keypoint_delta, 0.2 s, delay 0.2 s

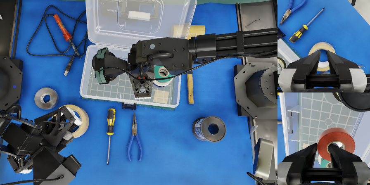R 32 582 155, 0 100 0, -5 0 100, 21. L -156 489 -36, 22 96 -17, -72 4 -69, 12. Camera 669, 5 98 19, 100 -5 0

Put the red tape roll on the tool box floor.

R483532495494499521497499478 L465502500511500510490502497
